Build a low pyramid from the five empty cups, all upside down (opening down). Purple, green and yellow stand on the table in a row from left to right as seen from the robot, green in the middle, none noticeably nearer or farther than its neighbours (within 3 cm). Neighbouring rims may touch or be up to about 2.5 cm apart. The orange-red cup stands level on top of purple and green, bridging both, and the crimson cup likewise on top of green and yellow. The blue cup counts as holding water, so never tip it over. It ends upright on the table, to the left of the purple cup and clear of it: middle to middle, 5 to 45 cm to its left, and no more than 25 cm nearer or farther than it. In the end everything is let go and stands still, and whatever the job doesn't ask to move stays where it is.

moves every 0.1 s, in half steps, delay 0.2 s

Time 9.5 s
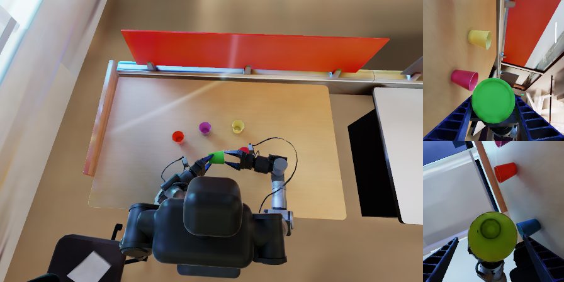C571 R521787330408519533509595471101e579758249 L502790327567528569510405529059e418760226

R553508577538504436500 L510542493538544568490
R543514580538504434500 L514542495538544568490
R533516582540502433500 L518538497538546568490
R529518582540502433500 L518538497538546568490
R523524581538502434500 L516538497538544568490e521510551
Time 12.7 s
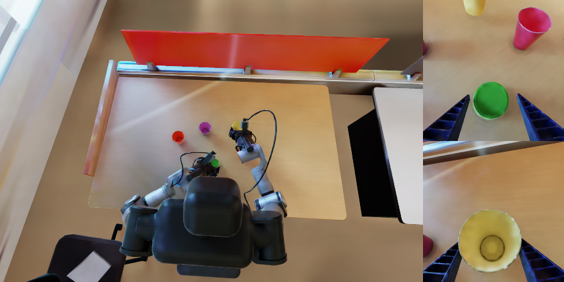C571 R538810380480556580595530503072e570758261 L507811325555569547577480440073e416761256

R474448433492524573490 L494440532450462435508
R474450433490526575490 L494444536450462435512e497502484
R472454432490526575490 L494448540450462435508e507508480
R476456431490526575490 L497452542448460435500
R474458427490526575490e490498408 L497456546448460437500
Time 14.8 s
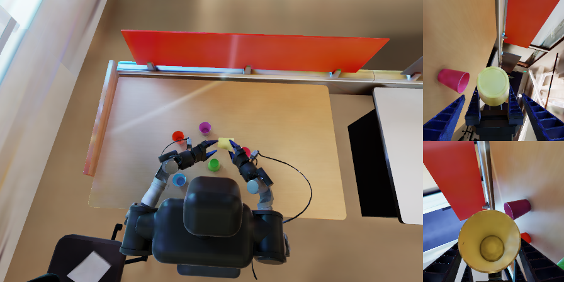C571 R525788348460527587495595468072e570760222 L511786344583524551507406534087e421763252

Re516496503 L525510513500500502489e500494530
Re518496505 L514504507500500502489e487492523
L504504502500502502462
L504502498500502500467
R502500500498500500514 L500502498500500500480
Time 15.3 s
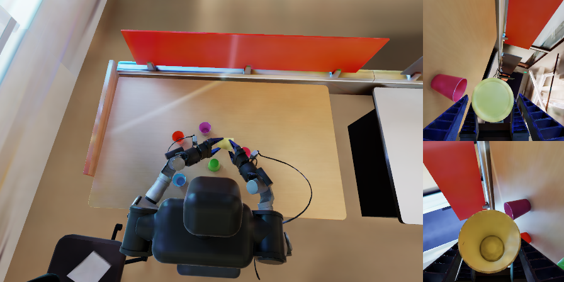C571 R524788348459527587495595468072e572760222 L518787348583524551507406534065e424763258

R504502498 L500500500500500500487
R514496493500500500513 L494496498502500502460e481492509
R521490487 L490490499502500502460e472490508
R544478473 L485488483504504502460
R564468462 L484488467504506502490
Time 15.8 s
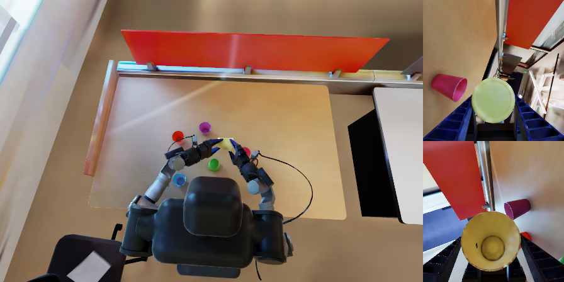C571 R527786347459527587495594468085e576757220 L516787348582525551507406534059e422762259

R578466459 L495510456519518517490
R580466457 L513522453536530528490
R584468459e593414472 L525530452548542537490
R586472463e556432465 L526536458557548545490
R590482471 L524538463561550548490
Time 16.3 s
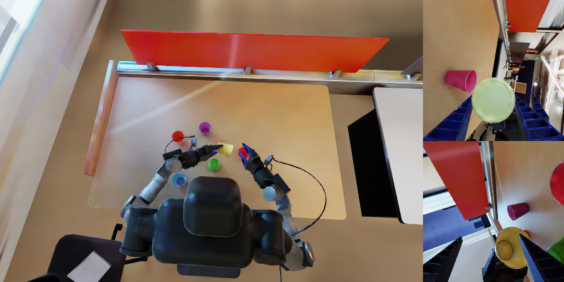C571 R545777337459527587494595468085e590747213 L517790338587529540529405506059e416760260

R595486478 L524540463561550548490
R594502496 L526542464559552549490
R589516513 L526540466559552547490
R561522522 L524542470561552546490e520490539
R538524526 L522546471561552548490e526492534
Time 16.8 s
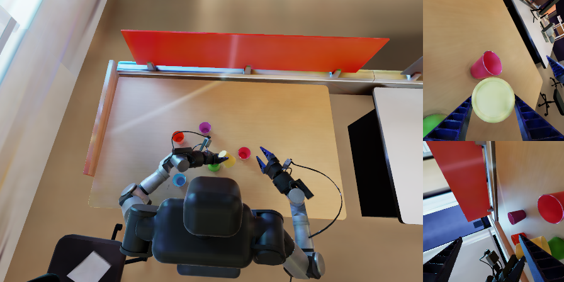C571 R565775333459527587495595468085e594740208 L522800330584548524553435446059e416756271

R515516515 L524544472555548541490
R506508508 L521546475548544537490
R500506502 L511546481534530528490
R500504500 L509538487523520519490
L504530496513510511490
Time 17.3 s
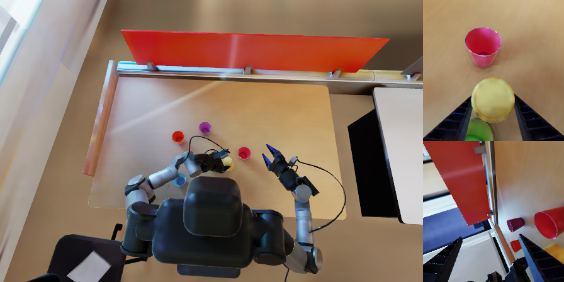C571 R572778337459527587495595468085e594743213 L527813324570569520534493406059e422754279

L504518496504504504490
L500516500
L500522498
L500520496
L500514496
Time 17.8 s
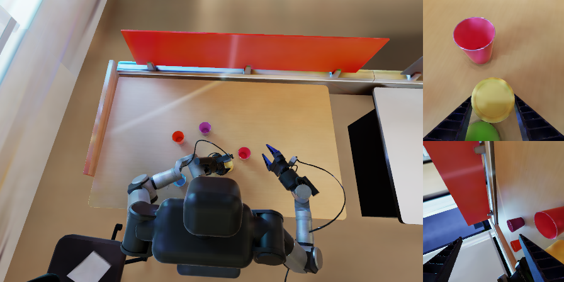C571 R572778337459527587495595468085e594743213 L527819324567571522530501405059e424755279

L502506498500502500516
L502504496500502500516
L502500498500500500514
hold
hold
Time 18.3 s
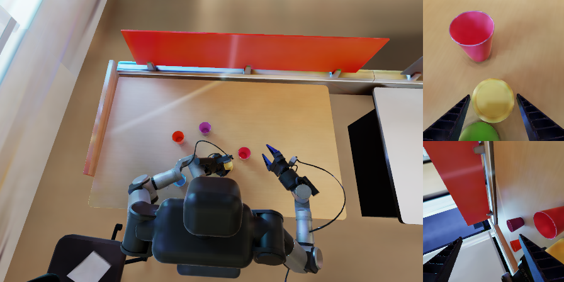C571 R572778337459528587495594468085e594743213 L527820324567571522530501405073e424755279

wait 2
L488488495
L474476494
L437452516
L414436529500496498500
L402440568502476500500
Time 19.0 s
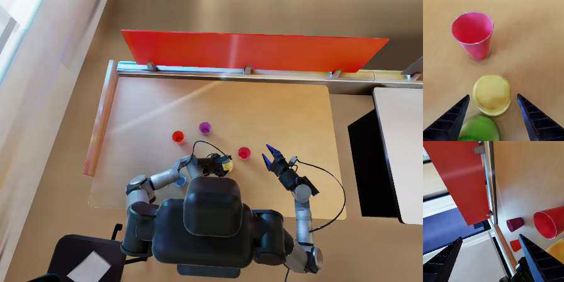C571 R572778337459528587495594468085e594743213 L521815323567571520530499404073e419753278

L409454586502462500500
L414472605502448500515
L419484615500438500515
L431498616500436500523
L435508622500436500516e562534494
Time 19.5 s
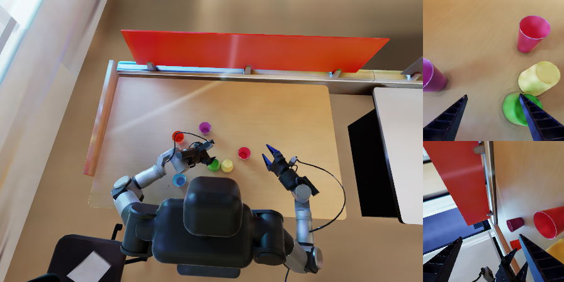C571 R572778337459528587495594468085e594743213 L500806343557571541558501418083e410749277

L452518605500444500509e570530504
L463522590498452498500
L482520561498468500500
L492514541500480500500
L499510516500492500500
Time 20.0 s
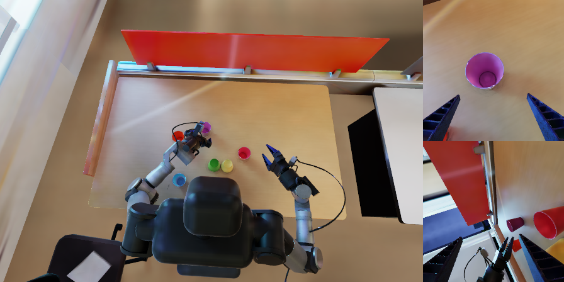C571 R572778337459528587495594468085e594743213 L487809371530571564591500458102e423755277

L498502508
L498498504
L498496504
L498496504
L498496504
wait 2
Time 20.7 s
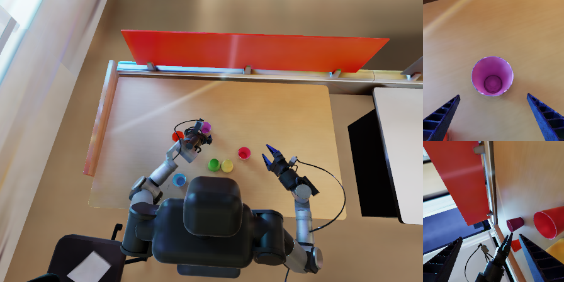C571 R572778337459528587495594468085e594743213 L487810372527571565592500461102e428755279

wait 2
L509522517
L516544537
L518552539
L516548535
L511534521498500502485
L507520510498500502485
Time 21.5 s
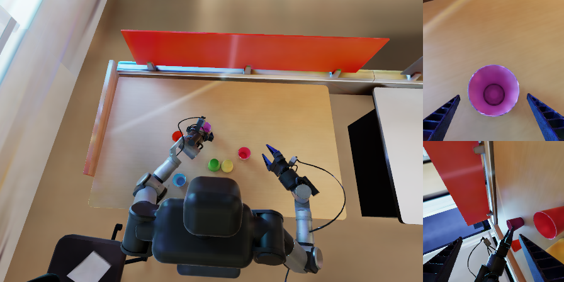C571 R572778337459528587495594468085e594743213 L490818381528570566592500461102e433754283

L504510502500500500460e497488514
L504504500500500500468e491490513
R486502503500498502500 L498492498500500500460
R474504504500494502500 L502482494498498494460
R444506507500486502500 L505462480490488475460
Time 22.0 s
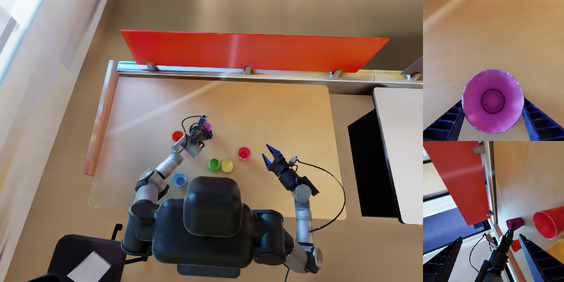C571 R571778337459527587495594468085e594744214 L491820383527570565592500461074e434752286

R422508509500480502500 L504448466485480457460
R408508510500476502500 L505442456482472441490
R407510512500476502500 L507446447480468429490
R405510512500476504500 L507450442477466425490
R407510512500476504500 L505452442478464427490
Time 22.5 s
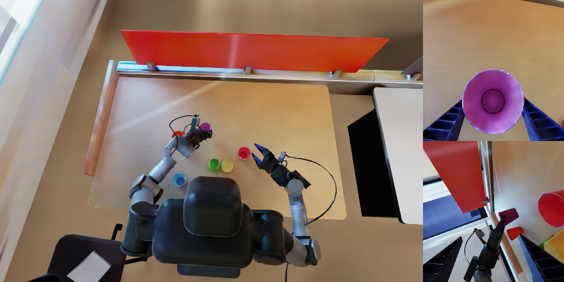C571 R554780339446527580498594467085e594746220 L493808375542565563590463478074e427755279

R407510512500476504500 L508452437478466427490
R405508512500476504500 L510454435477466425490e492526400
R404510510500476502500 L506458436477466425490
R407510512500478502500e469526556 L510460433478466427490
R419508511500480504500e467524550 L507468444480470437490
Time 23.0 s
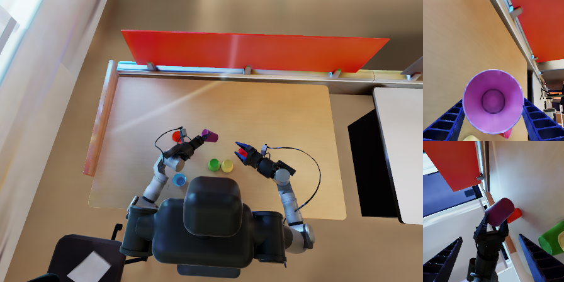C571 R528783342428525565504594467085e591752234 L496794358560540569540410518074e423763254

R430504508500482504500 L505474452483476445490e508500425
R456504507500490502500 L504484466488484465490e497496454
R470502504500494502500 L506494474493492480490
R486502501 L503496488497496490490
R494500500 L502502492
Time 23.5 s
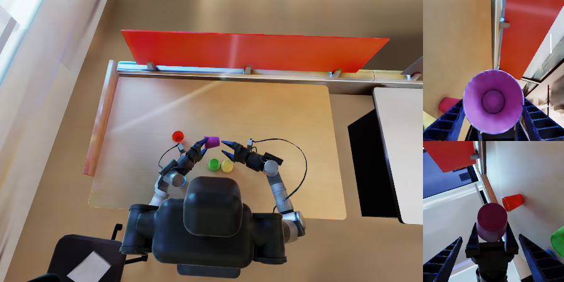C571 R513785344420524555506594468085e586755244 L497787348559524577496406533074e425764237

L502500496
L504500498
L504502498
L502502498
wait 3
R483504513
R466510526
R462510528
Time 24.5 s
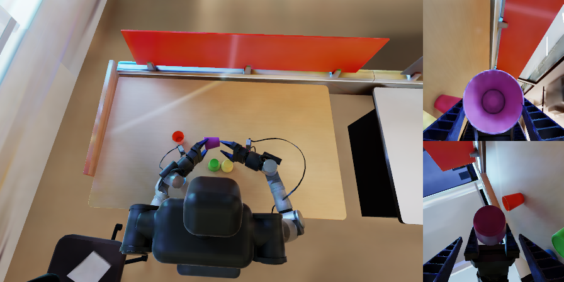C571 R512785344420523555506595468085e585756245 L497787348559524577495406533074e425764236

R466510526
R479508517500500498490
R489504509500500498490 Le484496507
R498502504500500500462 Le483496509
R498502502500500500468 L502496502
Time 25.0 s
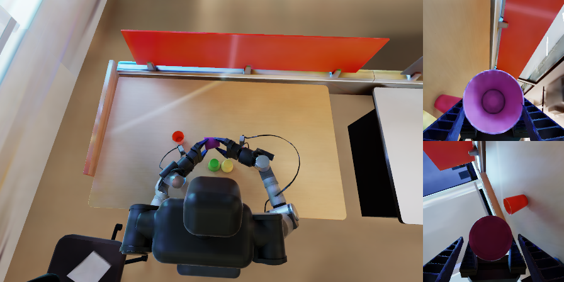C571 R504787350420524554506595468077e581757251 L497788347559525577494406535074e424764236

R500500502500500500480 L502496500500500500514
R500498502500502500485
R508498500500500500460 L490500499500500500520
R516500495500500500460 L480502501500500500510e465490510
R511504479511492489460 L460502504502502508514e447484515
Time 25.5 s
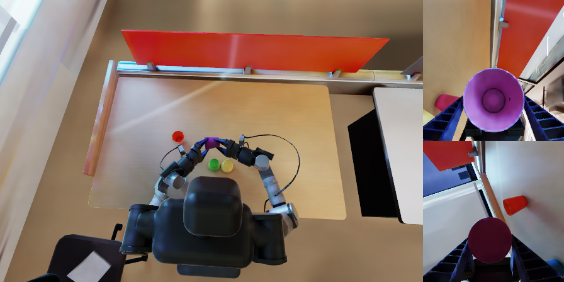C571 R503787350419524554506595468059e581757252 L497788347559525577495406534087e422763237

R496508460521484477490 L446504505505506518510
R473510454534472464490 L436506506508512536506
R459512454543464453490 L432508508511518549500
R451512459547462451490 L432506510513520555500
R452514463549460451490 L432510510514522559500
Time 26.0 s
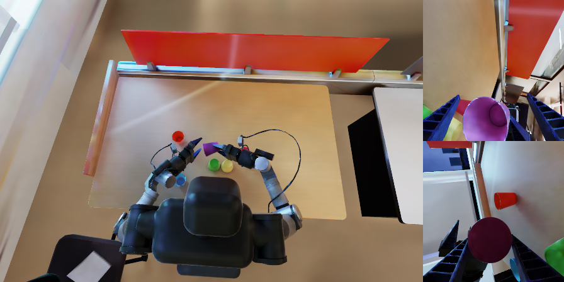C571 R501791341417533545534594493059e584755252 L483791348559535573520406529102e408758241

R452520463547460449490 L434514510514522559500
R454524467547460449490 L435516512514522559500
R454528467547458451490e484502527 L437520512514522559500
R458534470549458451490e475506524 L439522512514522559500e477478525
R460538474547460453490 L441528512514522559500e485484523
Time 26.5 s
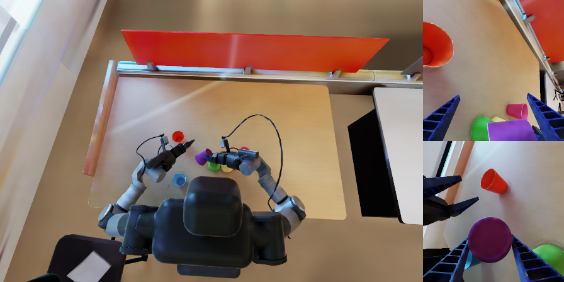C571 R491797333423552536563565542059e586752258 L468796350549555567566426512102e397750249

R465544476547460451490 L441528514513520557500
R471550480540466458490 L443534517514520559500
R475552481532470466490 L445538517512520559500
R489550491523480477490 L459534518511518549500
R494544494513490485490 L469532522509514542500
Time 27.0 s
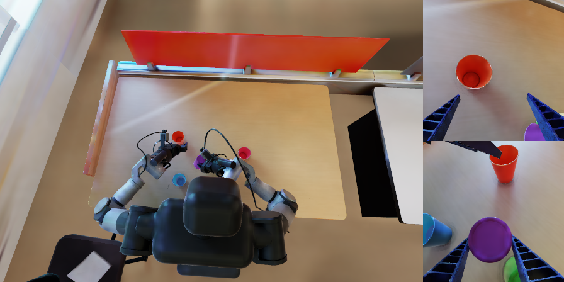C571 R483811327438569537557508582059e579755263 L451805353526569567596477487102e394747256

R498530498506496494490 L485524517506510528500
R498520496 L497512514505506516500
R502510500 L498504508502502508500
R500504498 L500500504
L498498504
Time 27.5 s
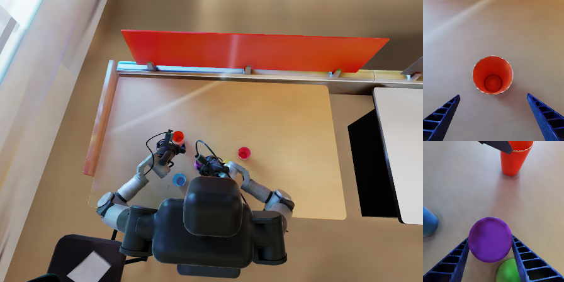C571 R482818327440571538553499585059e576756263 L447810356516571568597500477102e395747260

hold
hold
hold
hold
hold
hold
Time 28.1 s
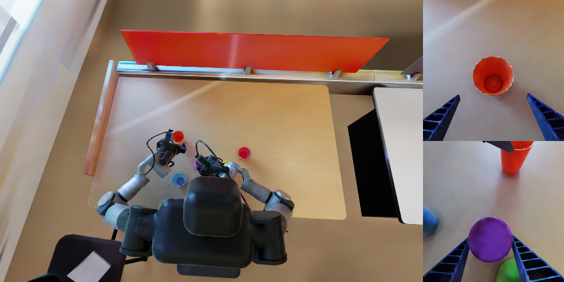C571 R482818326440571538553499585059e576756263 L447810357516571569597500478102e397748262

R500506500 L503522522
R502514498 L509544542
R502518498 L511550545
R502516500 L509546542
R500510500 L506530528500500500485
R502506500 L505516514500500500485
R500504500500500500515 L502508504500500500460
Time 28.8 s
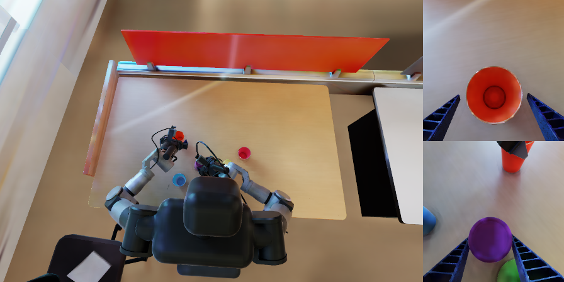C571 R482821326440570538553499585059e575756262 L449819366516571569597500478100e402750267

R502502500500500500515 L504504502500500500468
R502492500500500500513 L504492500500498498460
R502482500 L504482498498498496460
R502460506492506506500 L513460491497490478460
R505444510485510513500 L517444487496484462460
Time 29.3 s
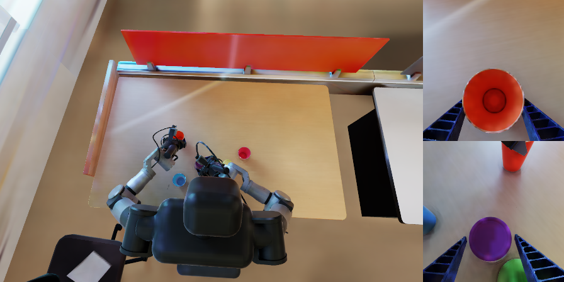C571 R482820326440570538553500585072e576756262 L450819367516571569598499478073e403751267

R507432520472520528500 L527438480495478446490
R511432521458530539500 L531438478492472438490
R516434531453534545508 L534442474492472436490
R518436533451536547508 L536442474492472434490e510522437
R524442539449538545512 L538446470492472434490e522528433
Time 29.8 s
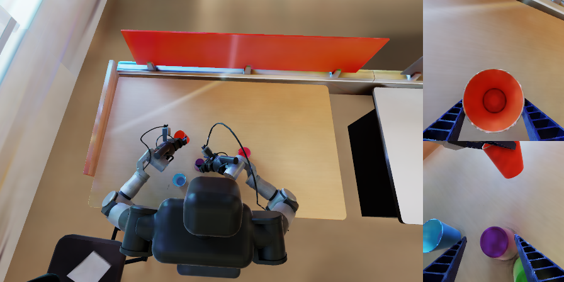C571 R482806328429564530562535570074e580754264 L456806363532565569591458498073e400750260

R524444537449536547508 L538446472492470434490
R526448538449538547505 L538448470492470434490
R526450540447538545500 L540448470492470434490
R524450541447536547500 L538450470492472434490
R527450542449536547500e479518481 L540448470492472434490
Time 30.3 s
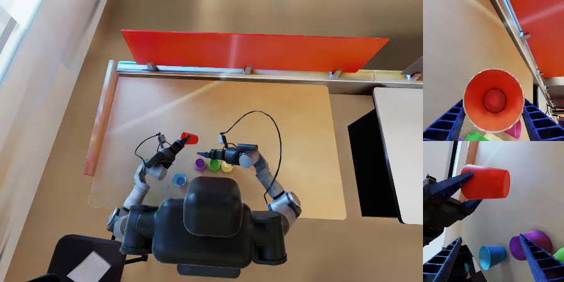C571 R487788337414541531547587515087e582753262 L468791355547544577543413523073e407757242

R524462537456532541500e479518481 L532458472493474444490
R522466533462526534500 L529464476493478452490
R515480523473516524500 L519476485496486468490
R511486515487510513500 L513486489499492480490
R504494506494506506500 L504494494499496490490
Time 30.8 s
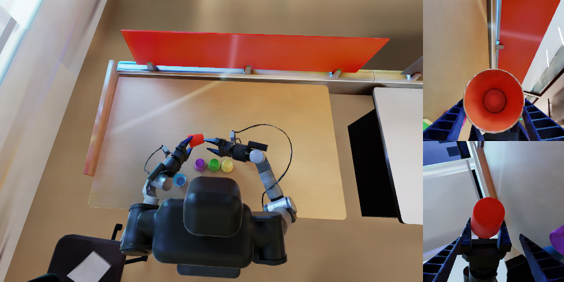C571 R492778346412525540514595472087e579756259 L477781349547526584494406532073e420761228

R502496502 L502498496
hold
hold
R500496502
R500496502
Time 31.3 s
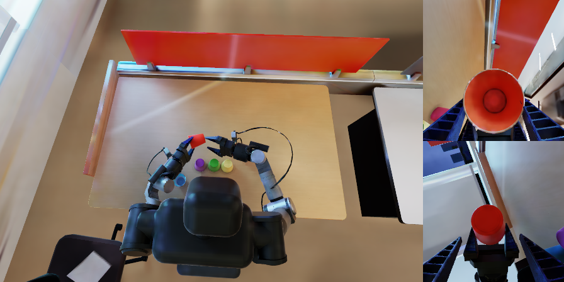C571 R493778346412523542511595469087e577757259 L478780348547524585490406532073e422761226

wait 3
R481502511
R463508522
R457512523
R461514520
R475510514498500498488
R488508507498500498488 Le484496507
R496506502500500498462 Le482496507
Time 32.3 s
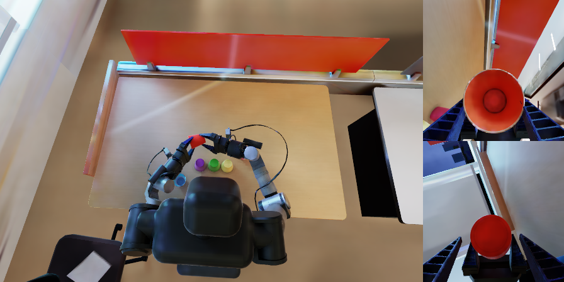C571 R484779351412523542510595469083e573757263 L478780348547524585490406532073e422761226

R498506500500500500468
R500504500500500500480 L502498500500500502514
R500502500500500500486
R506502500500500498460 L492500494500500500513e474492500
R514502497500500498460 L479498489e462486496
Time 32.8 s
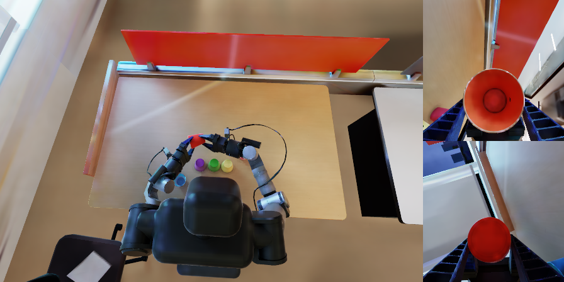C571 R483779352412523542511595469059e573757264 L478780348547525585490406533084e418760226

R527502486511494485460 L459494476
R537504476521488475490 L444492467
R534504464533480456490 L438492470
R525506454541476443490 L444492471
R511502447547472441490 L463494482
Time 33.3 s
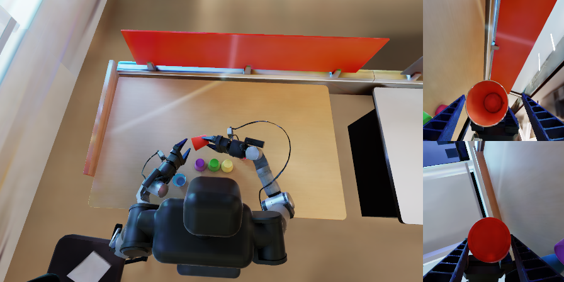C571 R490781348415535540531594484059e579754264 L467779342547524585490406532087e408754223

R505504446549472441490 L481498491
R501510446546472439490 L494496496
R497512446546472439490 L496498498
R493518448547470441490
R493524450547470441490
